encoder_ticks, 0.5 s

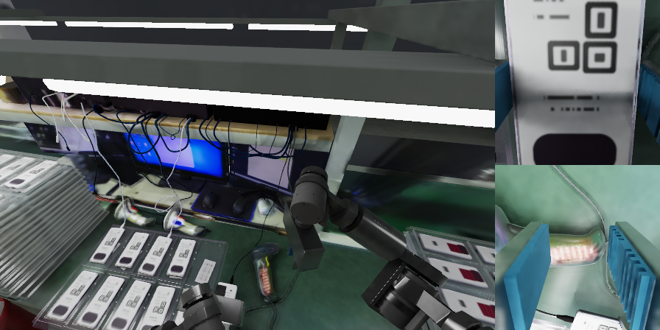R joints 157 -102 35 73 52 -118 -29, 353 -132 187, 1 -2 -100, -99 -13 -1, 30. L joints -91 -109 161 -101 17 112 -54, 259 75 62, 21 -4 -98, -18 -98 0, 62. Torso joints 166. Base. Camera 57 0 741, 80 0 -60, 0 -100 0
3837,885,2443,2883,2641,701,1721,30,1015,811,3883,903,2241,3321,1433,62,166,0,0,2048

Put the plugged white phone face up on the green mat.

3831,877,2455,2880,2624,693,1713,29,1034,811,3876,913,2259,3299,1430,50,166,0,0,2048
